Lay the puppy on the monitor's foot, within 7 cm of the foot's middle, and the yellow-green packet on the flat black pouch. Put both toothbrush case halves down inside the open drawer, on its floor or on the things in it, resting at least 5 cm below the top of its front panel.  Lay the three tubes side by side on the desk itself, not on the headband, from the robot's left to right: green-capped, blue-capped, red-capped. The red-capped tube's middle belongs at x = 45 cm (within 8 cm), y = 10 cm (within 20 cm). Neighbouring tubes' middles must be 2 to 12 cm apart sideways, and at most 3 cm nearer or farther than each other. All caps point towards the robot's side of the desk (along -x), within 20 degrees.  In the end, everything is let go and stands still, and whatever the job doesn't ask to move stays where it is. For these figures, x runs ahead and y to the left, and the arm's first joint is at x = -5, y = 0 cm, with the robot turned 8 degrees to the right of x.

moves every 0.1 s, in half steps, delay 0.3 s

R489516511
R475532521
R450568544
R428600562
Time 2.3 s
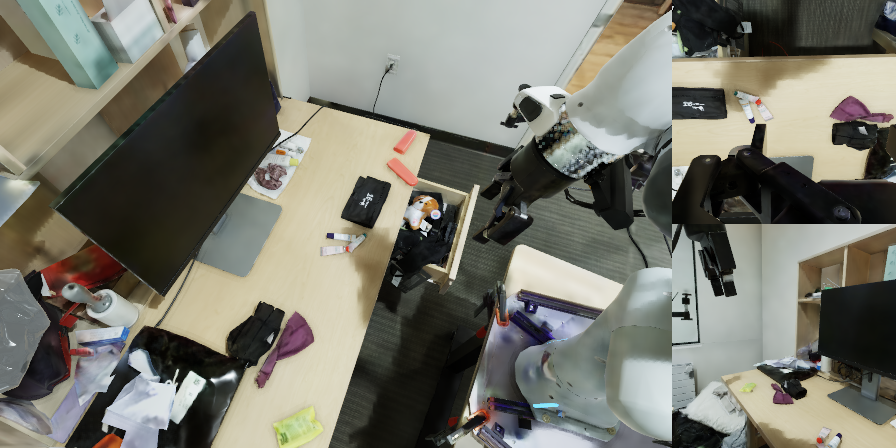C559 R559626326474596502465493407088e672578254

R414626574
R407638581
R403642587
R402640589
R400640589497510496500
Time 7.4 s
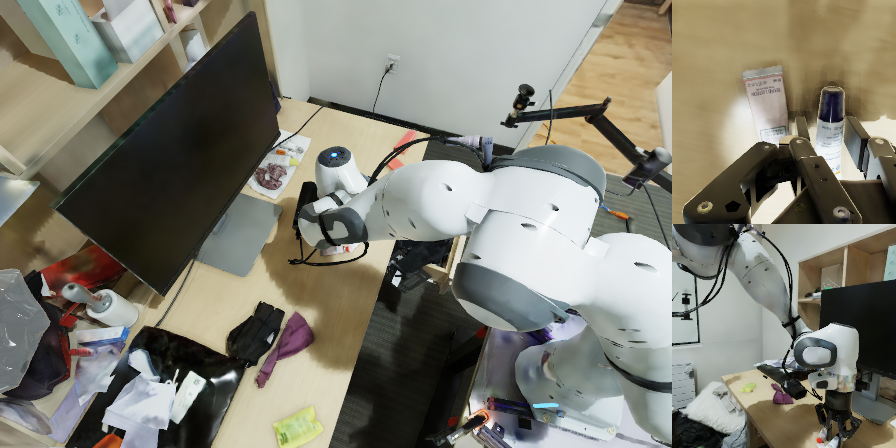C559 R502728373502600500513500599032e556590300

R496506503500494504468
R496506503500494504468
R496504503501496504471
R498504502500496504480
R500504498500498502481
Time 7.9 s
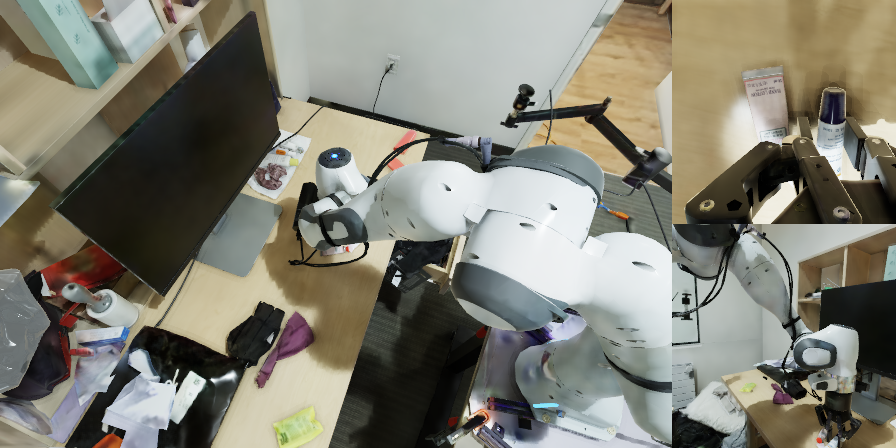C559 R502729373502600500512500599025e555590300

R502504498500498502482
R502504496500500500482
R502504496
R502504496
R502504496
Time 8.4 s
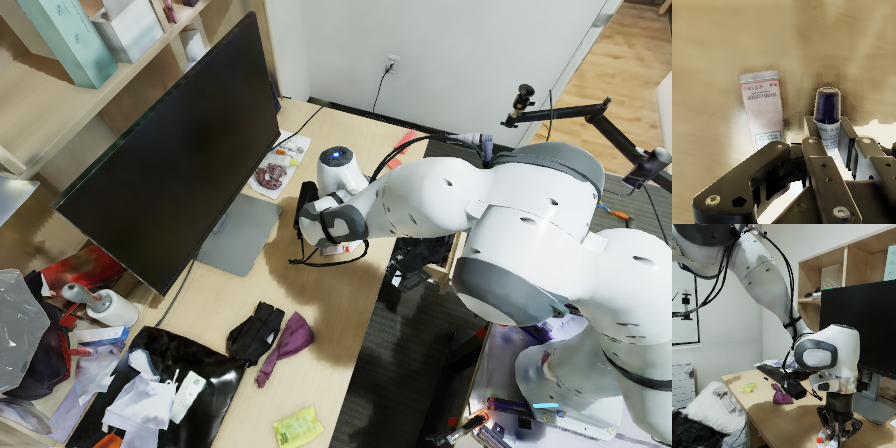C559 R502729374500600500510500600018e556589301

R502504496
R502504496
R502504496
R502504496
R502504496
R502504496
R502504496
R502504496
R502504496
R502488496
R502472496
R503436488500488500490
R506400481500478500490
R514396455500438500490
R525408427498404498490
R536438404497380496490
R539462394497370496490
R539476396499366496490
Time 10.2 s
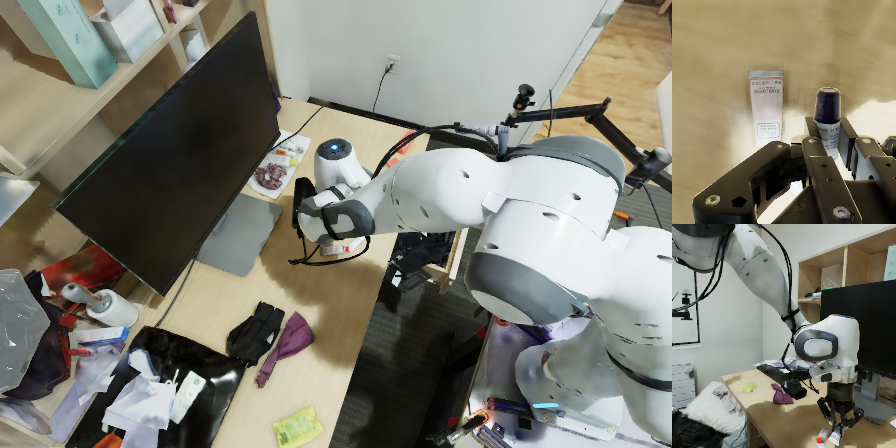C559 R499721374499600502492498600018e559585300

R540482402500364498490
R540484406500362500490
R539482410500362500490
R541480412500362500490
R541478414500362500490
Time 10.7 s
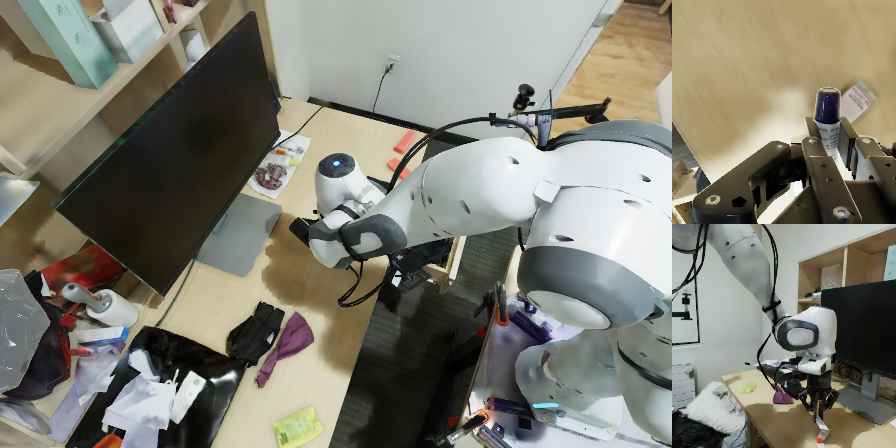C559 R502717357500600500421500561018e568575297

R541480414502362500490
R539480416502362500490
R541482416502362500490
R541484416502362500490
R540502424502370500490
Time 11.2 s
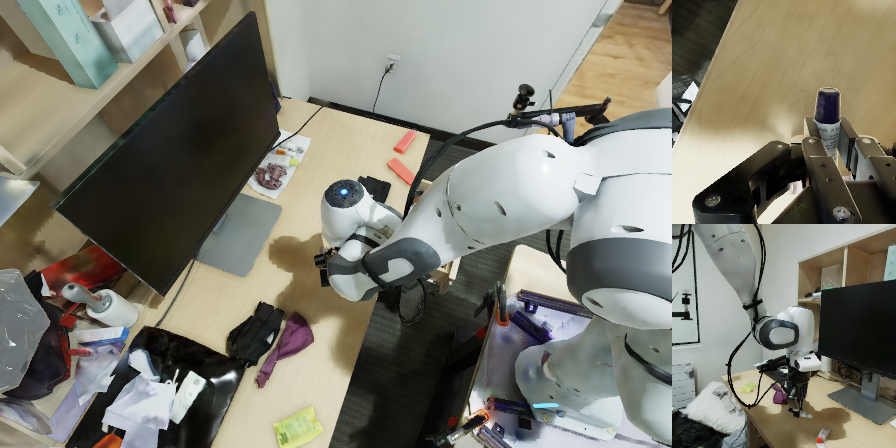C559 R505716340500600499403500477018e574570295

R539520430502378500490
R534542456502416498490
R527558479502452498490
R520556498502478498490
R513552508502490498490
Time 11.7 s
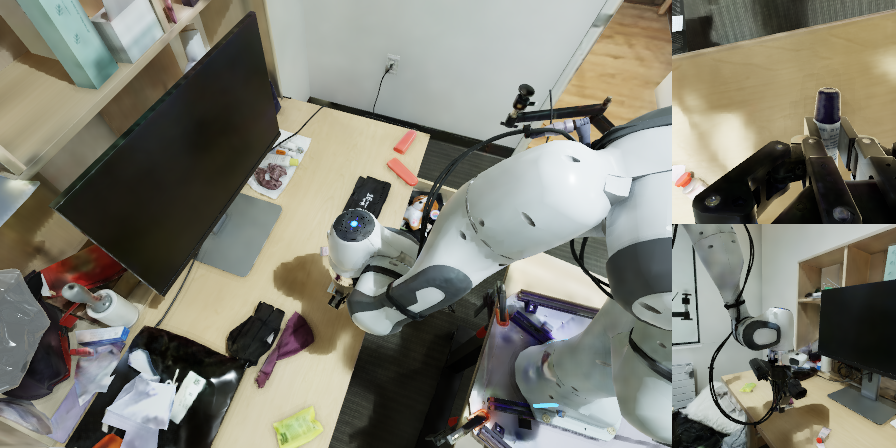C559 R508718325499600499452499412018e578567294

R511540509502494498490
R507528509
R503516508
R503508508
R501504508
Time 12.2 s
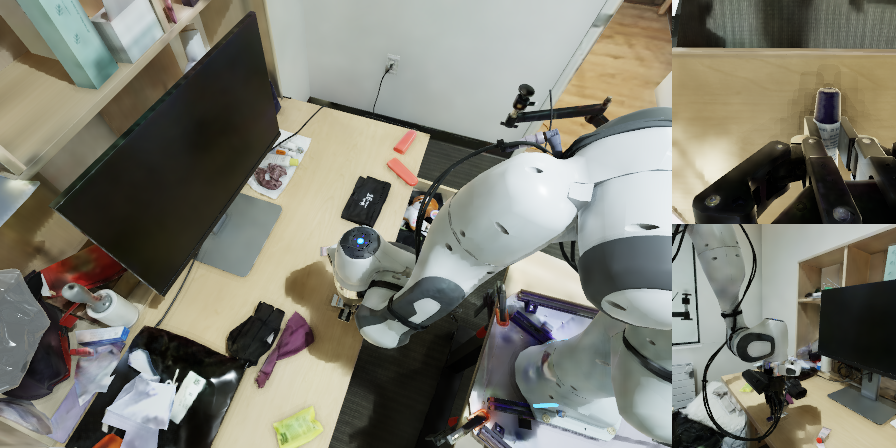C559 R511726322499600499465499406018e574570296

R503502508
R503502508
R503504510
R503504508
R503502508
R501502504
hold
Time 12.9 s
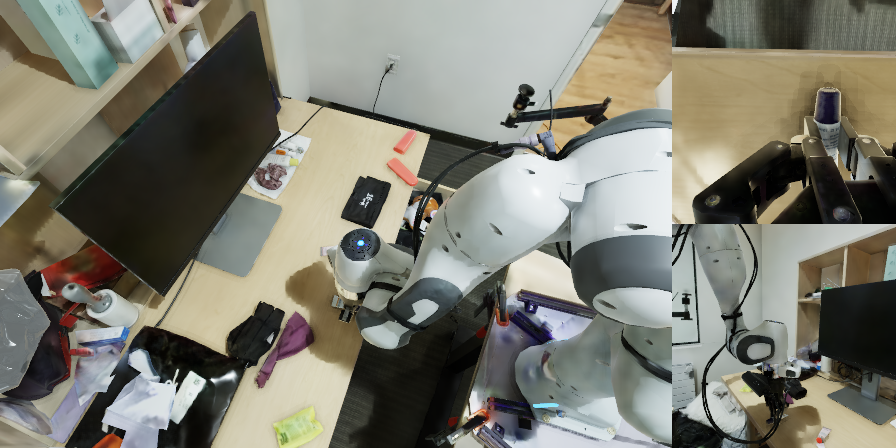C559 R511728323499600499466499406018e573571297

hold
hold
R500498500500502498516
R500498498500502498516
R500498498500502498516
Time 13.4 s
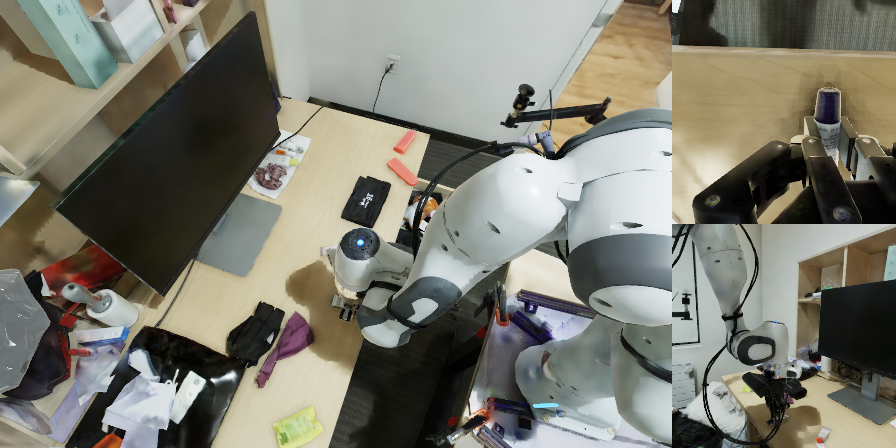C559 R511728323500600500467499406018e573571297

R502498496500502498508
R502480496
R502464496
R495434522500494500500
R490408547500488500500
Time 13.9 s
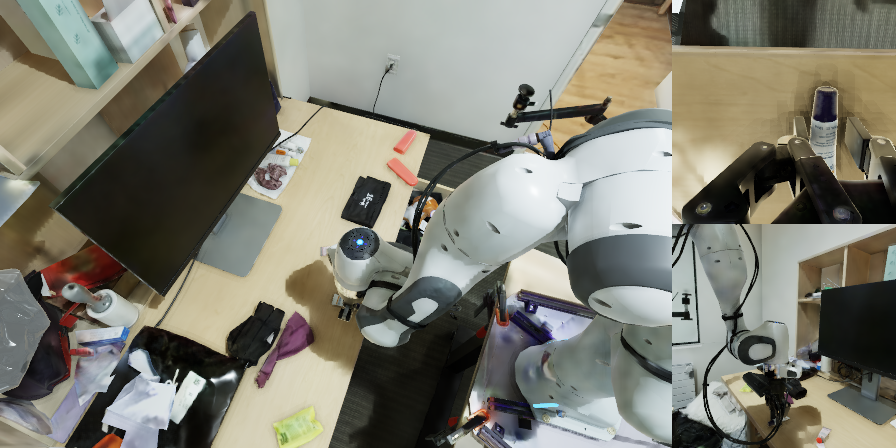C559 R511728324500600500466500406034e573571297

R483412593500478500505
R478428628500468502505
R478452650498462502507
R475472656498460500500
R471486637498462500505
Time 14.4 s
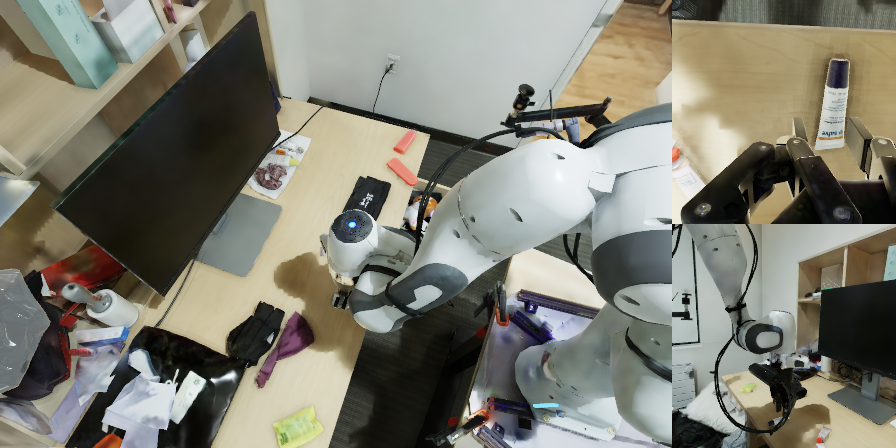C559 R508718331501600501470501405038e577568297

R468496617498466500500
R469504585496472500500
R472506561496478500500
R480506534496484501500
R486506514496488501500
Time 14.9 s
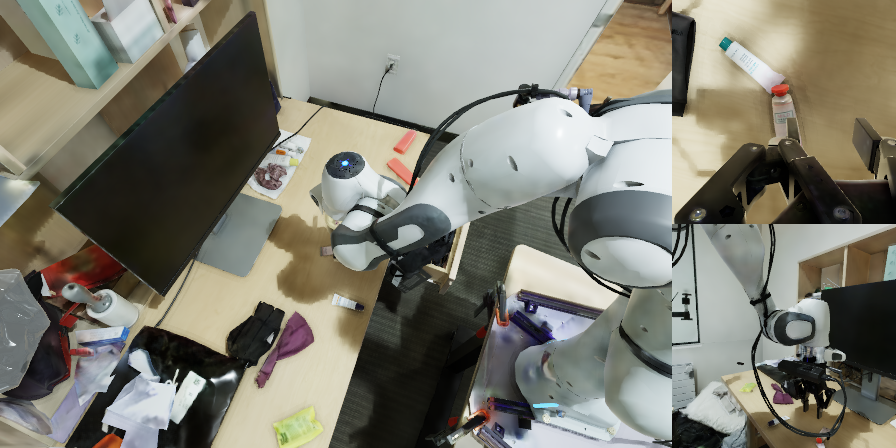C559 R504711357500600501489502401045e578570304

R492504503496490501500
R494502497496492501500
R495500495496492501500
R495500495498494502500
R496500498498496502500
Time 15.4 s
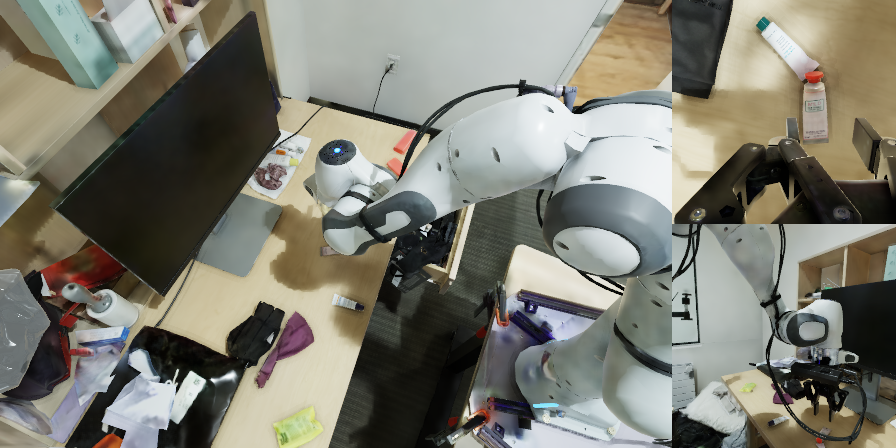C559 R502712364501600501494501400045e576573308

hold
hold
hold
hold
hold
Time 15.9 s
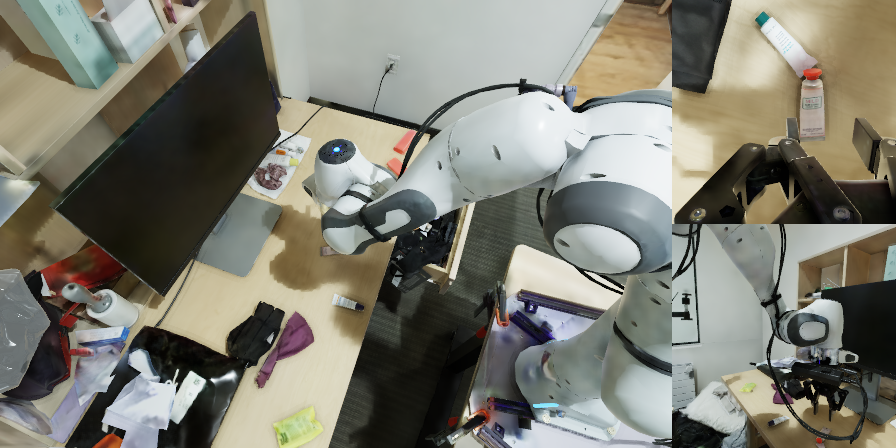C559 R501712363501600500497500400045e576574309

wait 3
R499524506500492500500
R500548514500484500500
R500572514500484502500
R496588514500490502500
R495580509
R493566507
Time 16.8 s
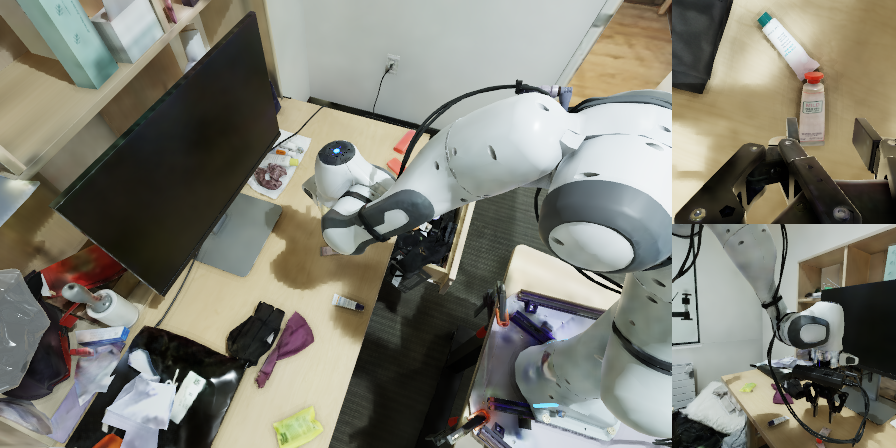C559 R502715363501600500501500400045e575575310

R494544503
R496526501
R498514502
R500508502
R500506502
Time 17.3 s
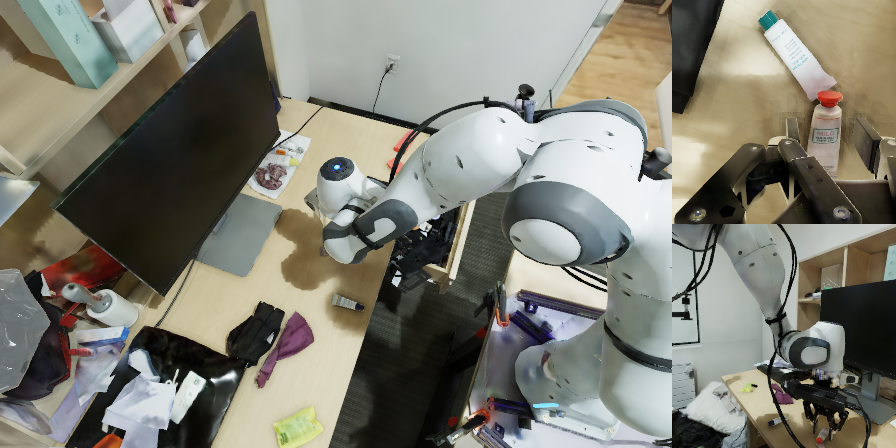C559 R503728364502600499504499400045e570582314

R500506502
R500504502
hold
R498502502501500504460
R498500502501500504460
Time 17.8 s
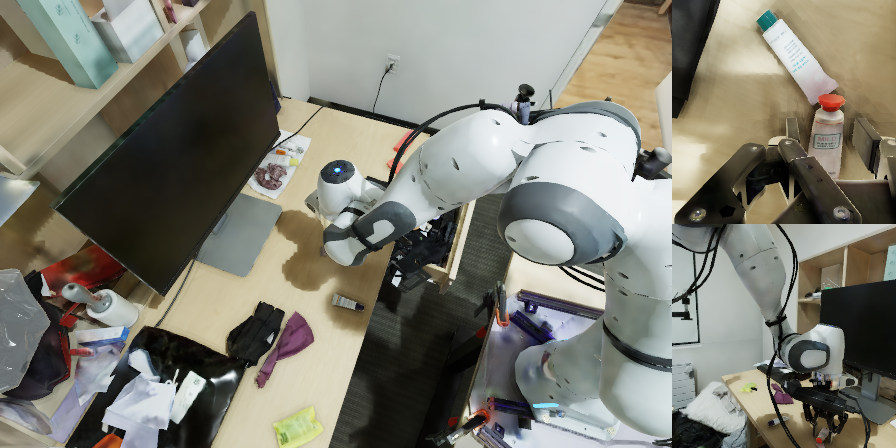C559 R503729364502600499504499400045e569583315

R500502500502500502460
R503502494500500502468
R505504493500500500476
R505504493500500500477
R505504493500500500477
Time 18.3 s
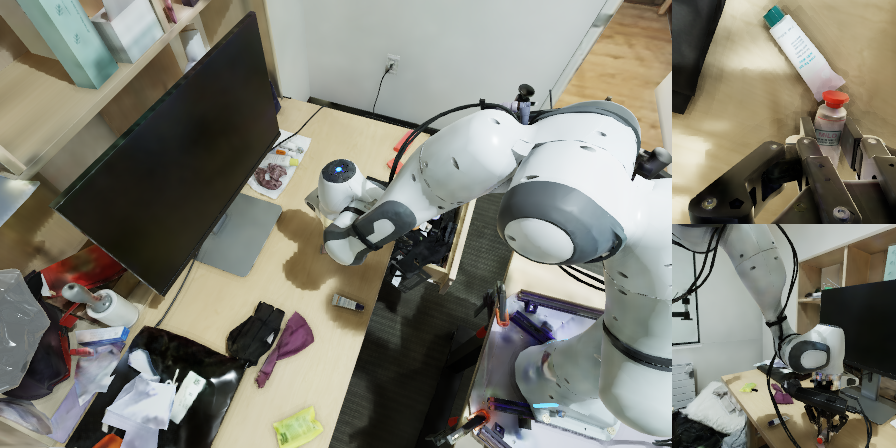C559 R502729365500600500504500400024e569583315

R505504493500500500477
R505504493
R505504493
R505504493
R505504493
R505504493
R505504493
R505504493
R505504493
R505504493
R505504493
R505504493
R505504493
R505488493
R505472493
R513438475500506500490
R521406460500514500490
R545410413500534498490
R568424369500550498490
R584456341500560496490
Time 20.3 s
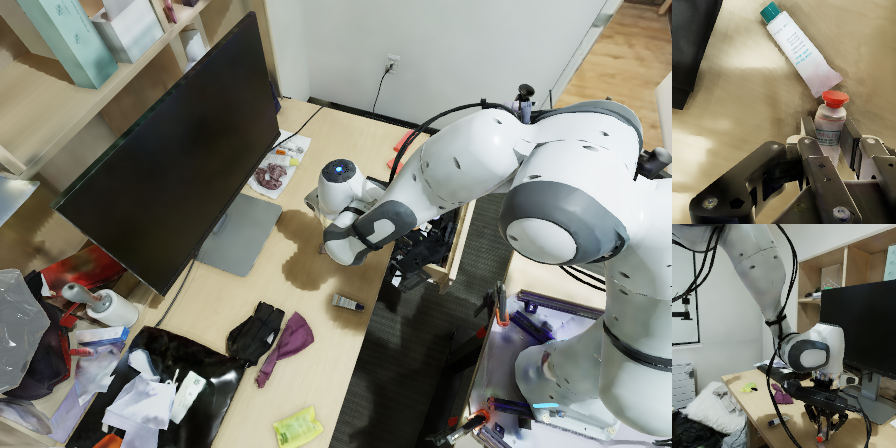C559 R502727364499600500504500400023e570581314

R591480336500564496490
R573510384502548498490
R553534432504534500490
R531534476504520500490
R518532500504514500490
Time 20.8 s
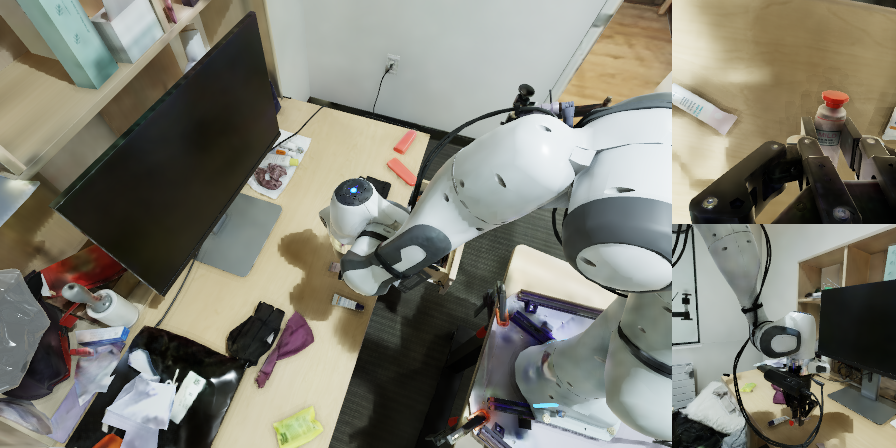C559 R510721342500600498477498403023e576571303

R507524507502510498490
R501518508502508498490
R497510506502506500490
R495502507502506500490
R493498507502506500490
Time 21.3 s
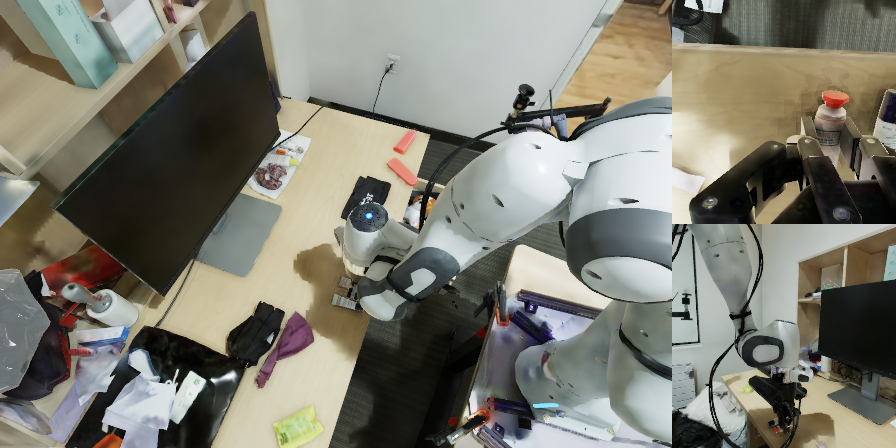C559 R516727335500600499468499405023e576571301

R495496507502506500490
R493496507502506500490
R495496507502506500490
R495496507
R495498505
hold
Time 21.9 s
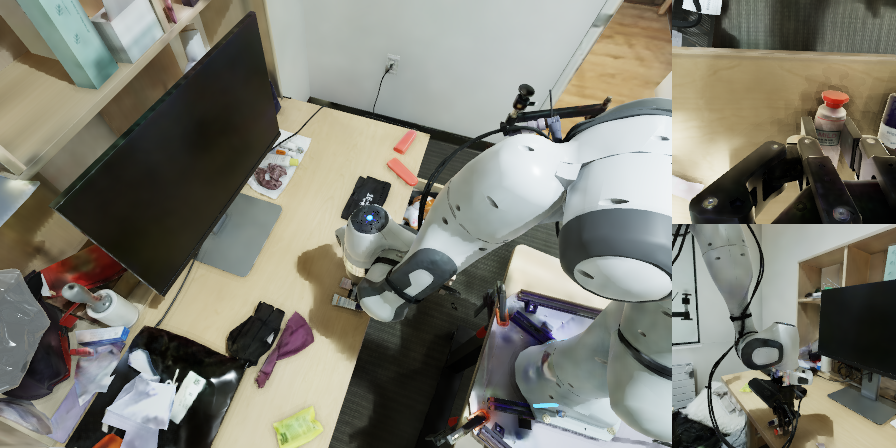C559 R516728336500600499467499405023e575572302

hold
hold
hold
hold
hold
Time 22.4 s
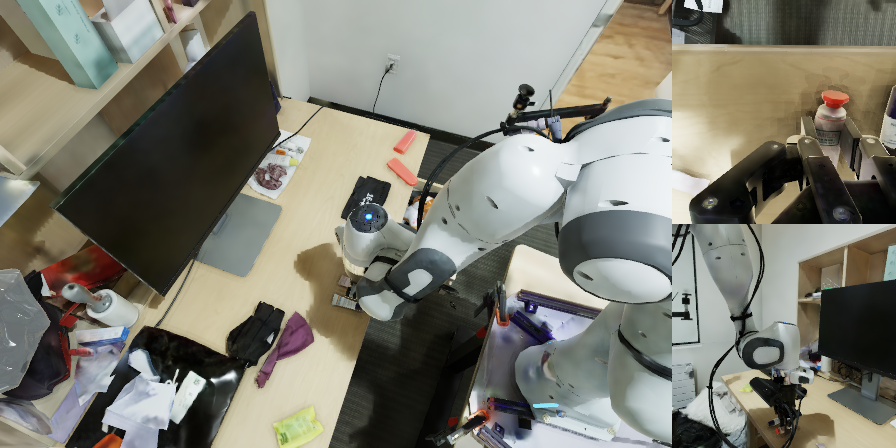C559 R515728336499600500465499406023e574572301

R502500500500498498516
R502498500500498498516
R502496500500498498516
R502496500500498498509
R502480500
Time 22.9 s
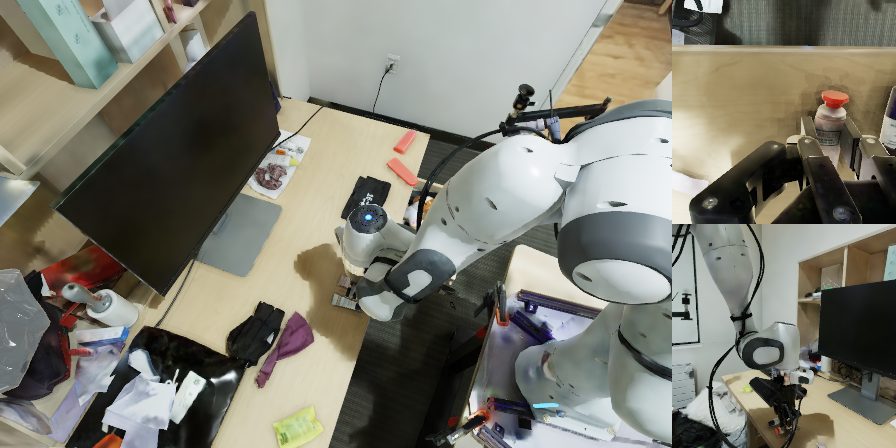C559 R515728336500600500465500406027e574572301

R502464498
R506434521500480500500
R509408543500460500500
R516412585500424500500
R522426618500396500500
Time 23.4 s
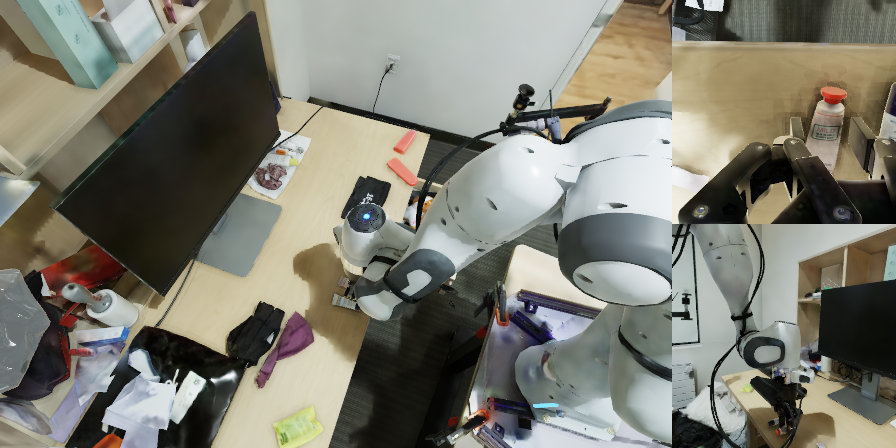C559 R514727337500600500466500406039e575571301

R524448634498382500500
R522468636498378500500
R514478617498388500505
R504488599498400500505
R497496570498422500506
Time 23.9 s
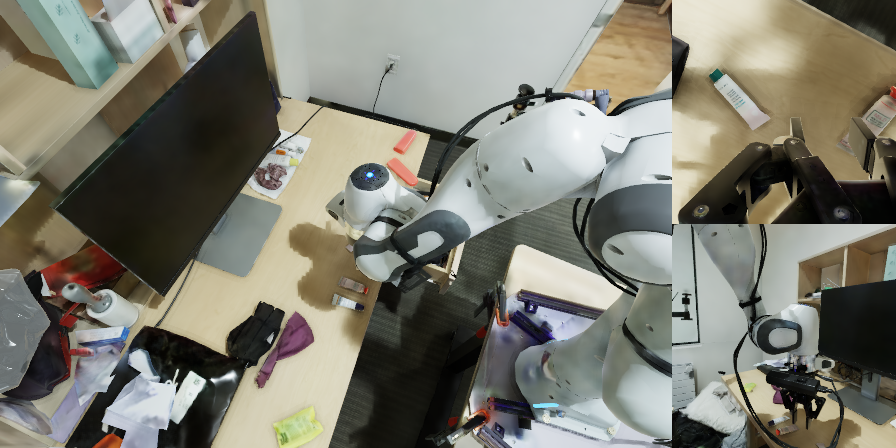C559 R516715354500600501515501401039e582568304

R494500550498440500500
R493502527498460500500
R495502511498476500500
R496500503498486500500
R498498500498490500500
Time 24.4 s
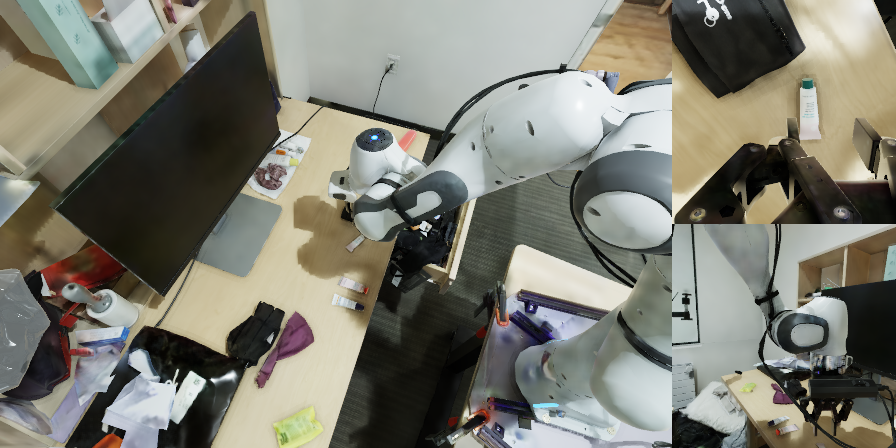C559 R518712371500600501561501421045e585570312

R498498500498492500500
R500498500498492500500
R500498502498494502500
hold
hold
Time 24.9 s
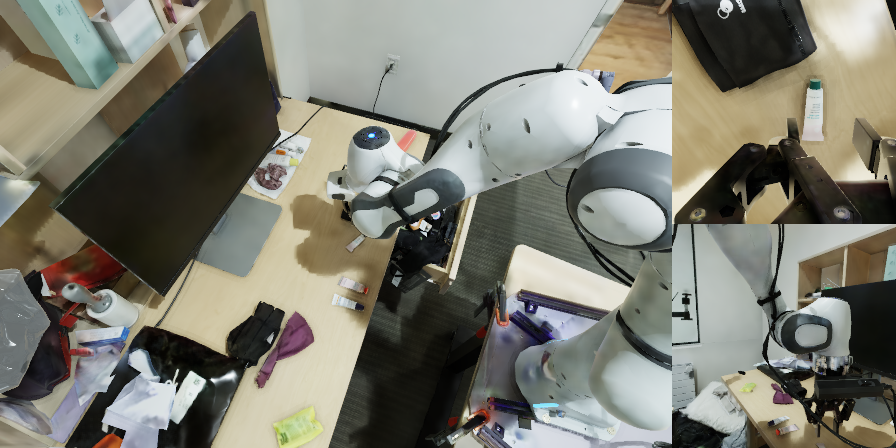C559 R518712372501600501566500425045e584571313

hold
hold
hold
R494524501500502500496
R489548507
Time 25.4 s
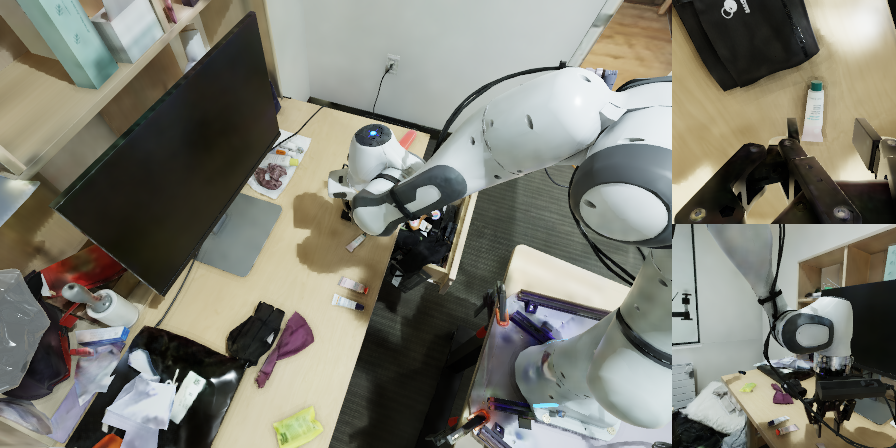C559 R518712373500600500568500427045e585571314

R489572507
R487588508
R489580507
R493566507
R495544505
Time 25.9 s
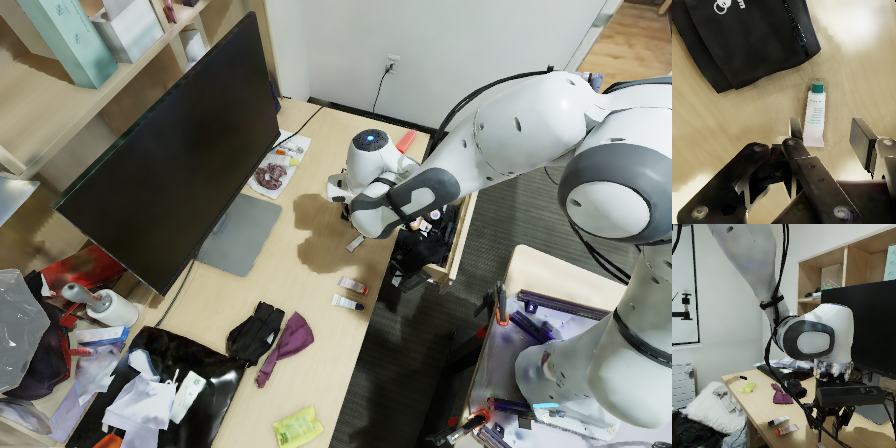C559 R517717372501600498568498427041e583573316

R499528506506504501500
R501516506506504501500
R501510504506504501500
R501506506506504501500
R501506506506504501500
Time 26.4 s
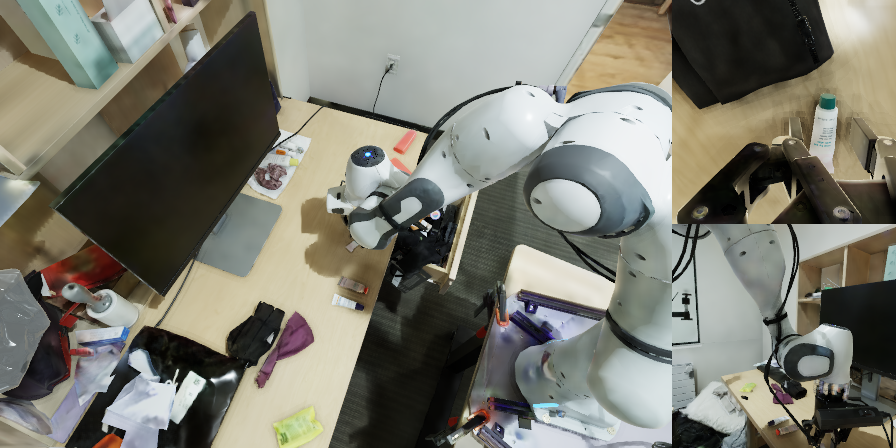C559 R517728371501600497568498427041e579579321

R501504506506504501500
R501502506506504501500
R501502506506504501460
R501502506506504501460
R503502504506504501462
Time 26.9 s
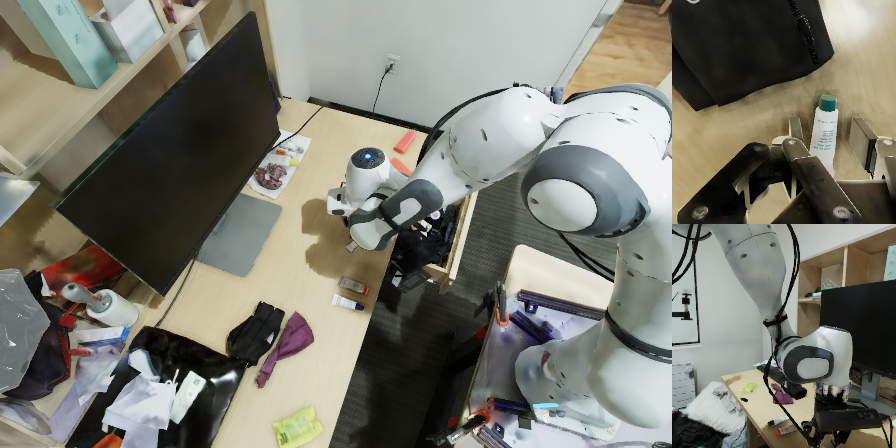C559 R517729371501600497568498427041e578580321

R504504499502502498472
R507504495502502498481
R507504495500500500483
R507504495500500500483
R507504495500500500483
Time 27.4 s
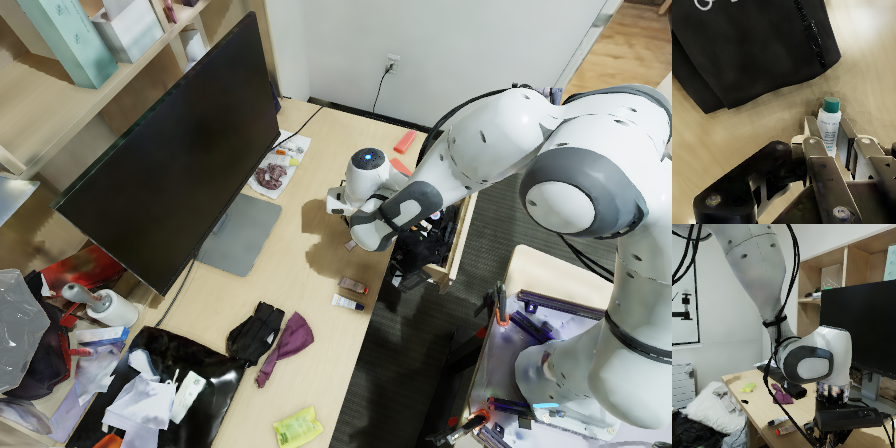C559 R517729373500600500567500426017e578580321

R507504495
R507504495
R507504495
R507504495
R507504495
R507504495
R507504495
R507504495
R507504495
R507504495
R507504495
R507504495
R507486495
R507468495
R501436472500512500490
R496404449500524500490
R489410392498548500490
R487428345498568498490
R487452311496584498490
R488470299496590500490
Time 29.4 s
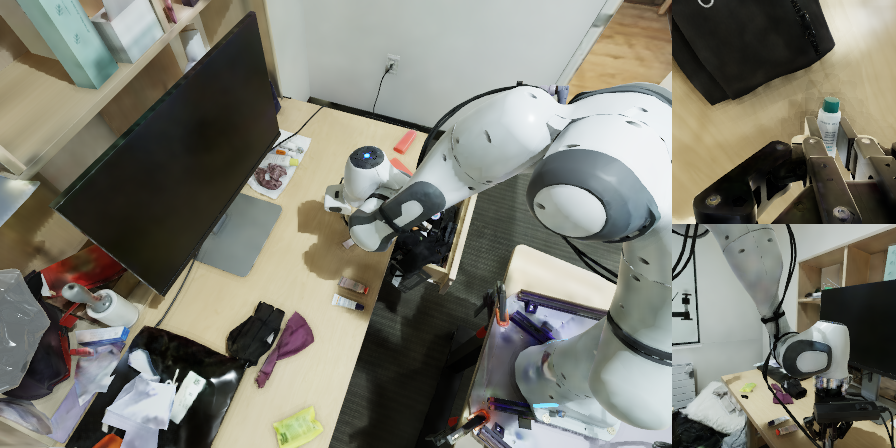C559 R515724371499600501562501421017e578577317

R488478305498594502490
R486480315500596502490
R487484323500594502490
R485486329498592502490
R493512376498570502490
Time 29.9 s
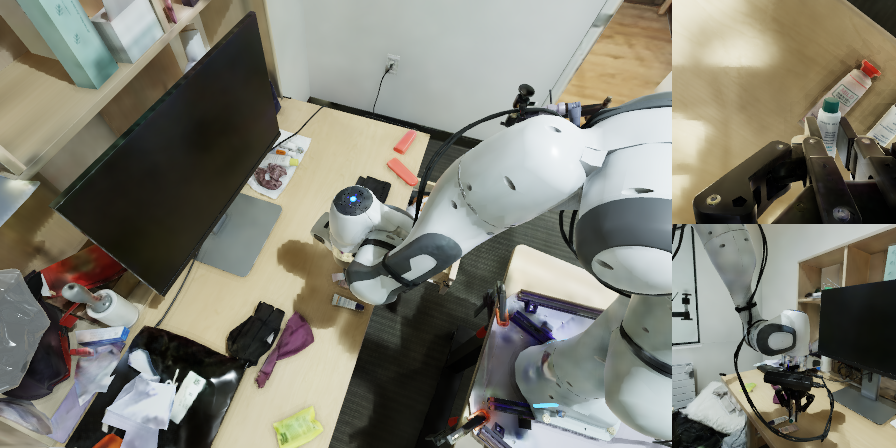C559 R508719337501600501515500401017e578569301

R499538423498548502490
R508544471500526502490
R508546499500516502490
R505536507498508500490
R501526504
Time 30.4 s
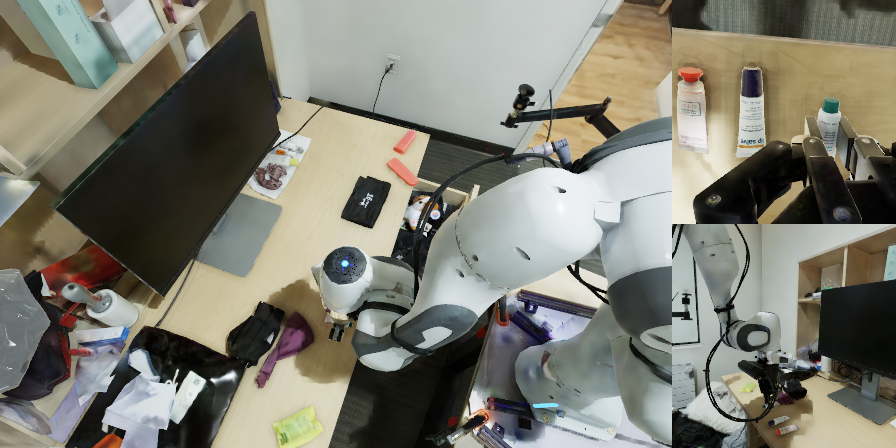C559 R505722310500600500471501404017e575568290

R498514502
R494504501
R492500501
R492498501
R492498501
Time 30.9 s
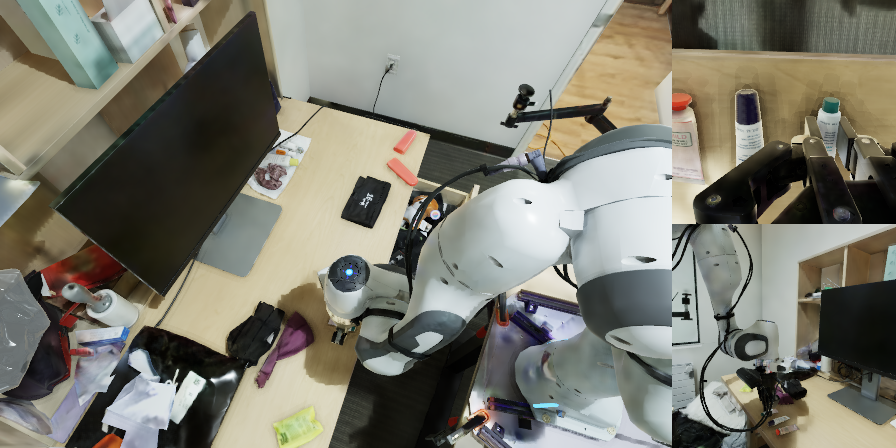C559 R507728310501600501467501406017e571571291

R494498501
R494498499
hold
hold
hold
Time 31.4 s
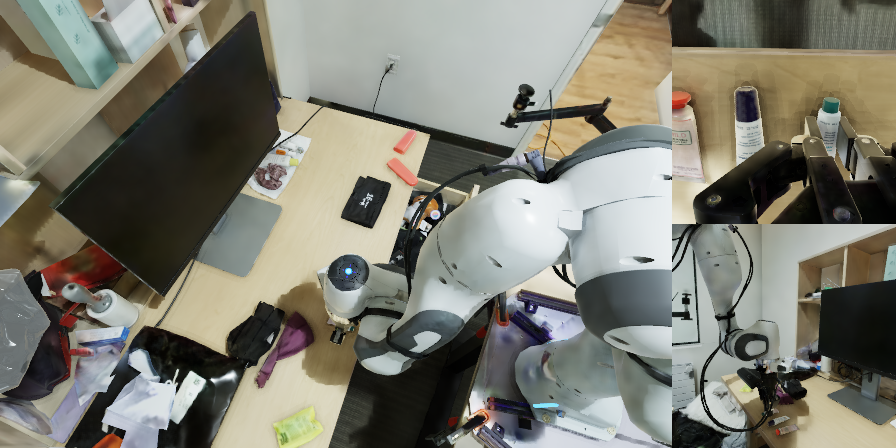C559 R506728311500600501465501406017e571571291

hold
hold
hold
hold
hold
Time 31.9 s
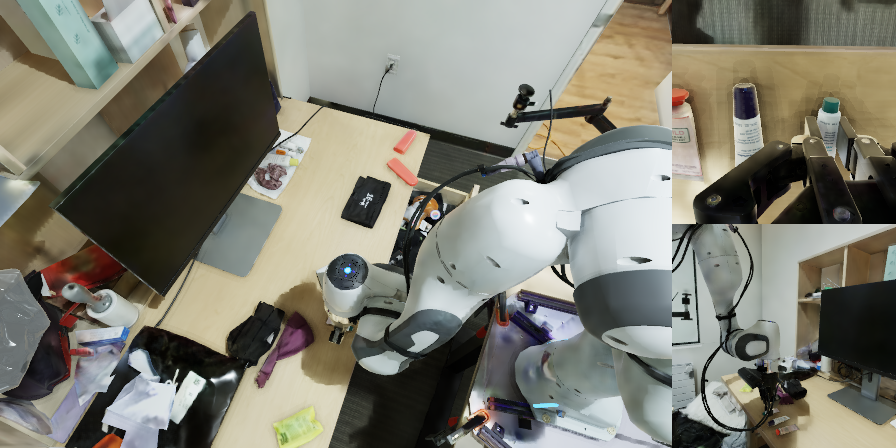C559 R505728311500600500466500406017e571571291

hold
hold
hold
R502498500500500500516
R502498500500500500516
R502498500500500500516
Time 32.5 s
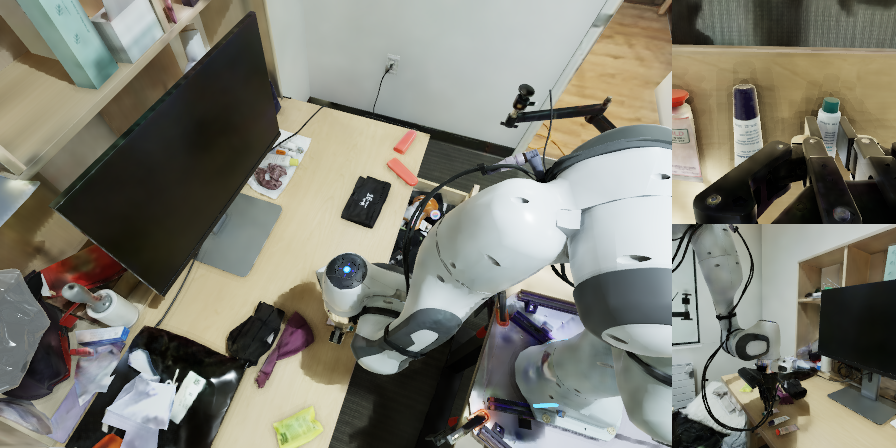C559 R506728311501600500466500406017e571571291

R502496500500500500508
R502476500
R500458500
R488432468500488500506
R474412436502476502506
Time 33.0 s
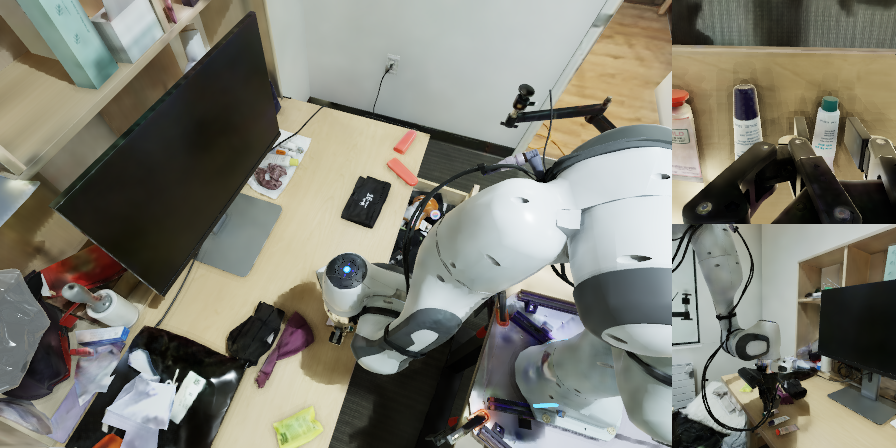C559 R506728311501600500466500406034e571571291

R457422392502458502515
R447440358502444502510
R441462342502436500518
R437480339504434500510
R434488345504434500519
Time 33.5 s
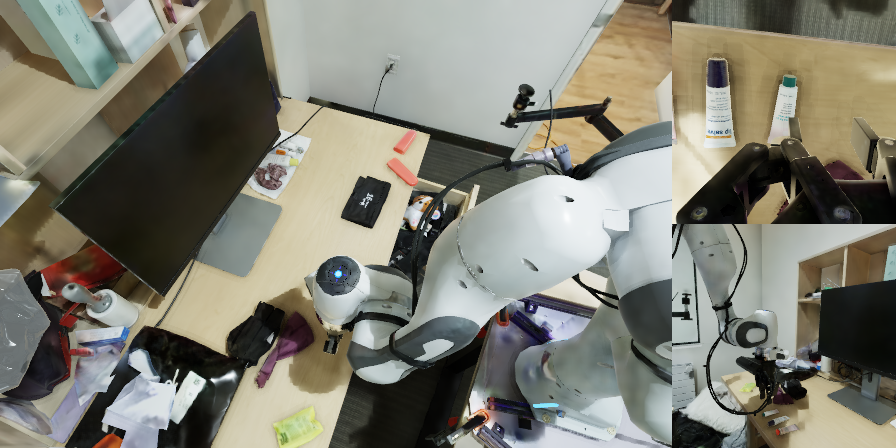C559 R501718301500600499478499402047e576567288

R430494348504434500510
R432500367504440499516
R436504383504446499507
R446508413504458499509
R455510436504468500500
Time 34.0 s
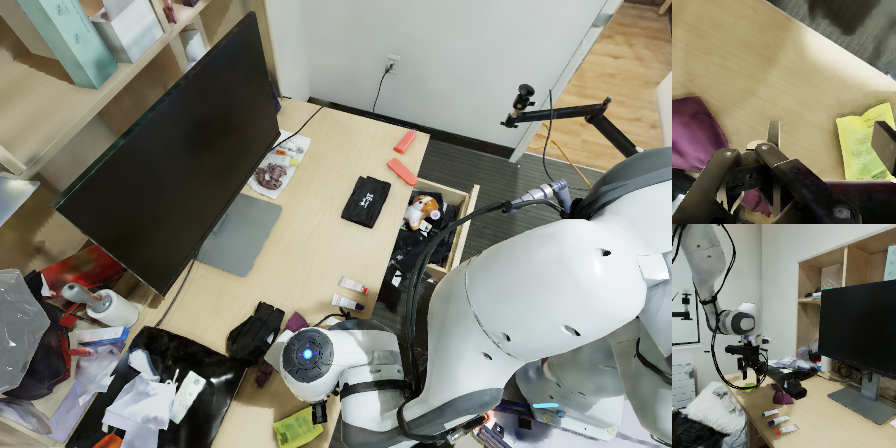C559 R490711269500600498519498402071e576567280

R470514466504480500500
R482514486504488500500
R488512499504494500500
R492510501
R494510501
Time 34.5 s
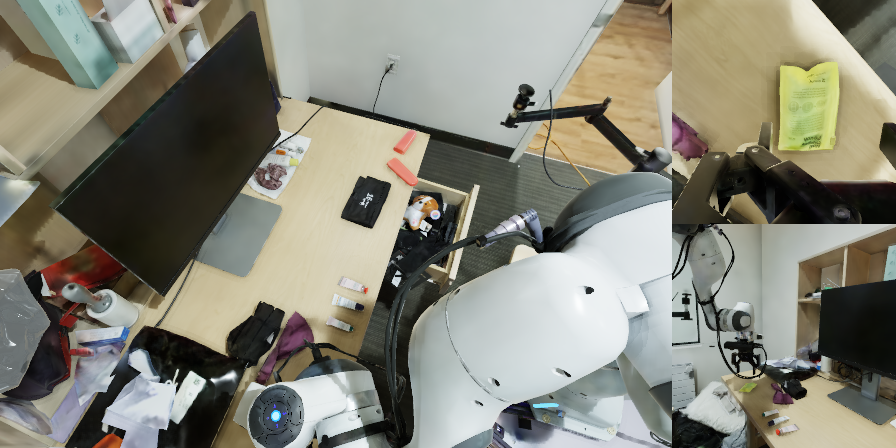C559 R482711254500600498541498409080e571570276

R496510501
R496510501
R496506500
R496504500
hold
